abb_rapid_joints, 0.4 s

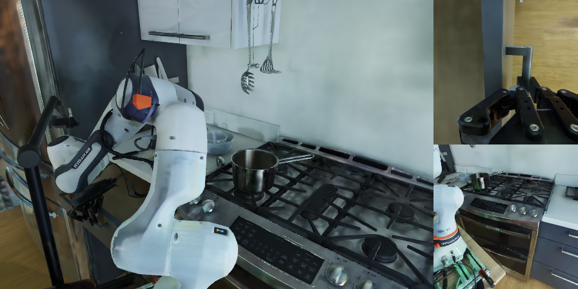R joints 58 31 48 -121 -48 132 27, 551 122 -69, 3 -15 -99, -35 93 -15, 13. Camera -466 156 645, 80 -44 -41, -48 -88 0
MoveAbsJ [57.8,30.9,48.4,-120.9,-47.9,132.1,26.7], vmax, fine, tool0;
g_MoveTo 13.3;

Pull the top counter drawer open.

MoveAbsJ [58.8,32.1,49.4,-121.3,-47.2,133.4,28.3], vmax, fine, tool0;
g_MoveTo 2.8;
